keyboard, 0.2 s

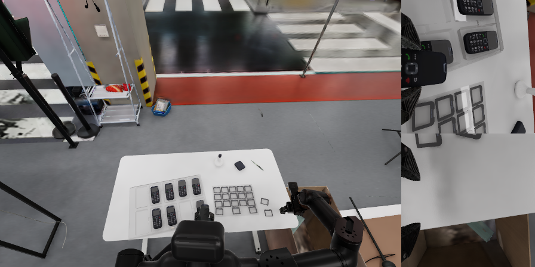R 558 1231 410, 18 98 11, 98 -17 -9, 62. L 34 1217 408, 6 70 71, 100 -1 -7, 54. Camera 1279, 1 76 65, 100 -1 0

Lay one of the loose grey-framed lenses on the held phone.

R> a55 f8 w6 k3 q3 j4 L> x24
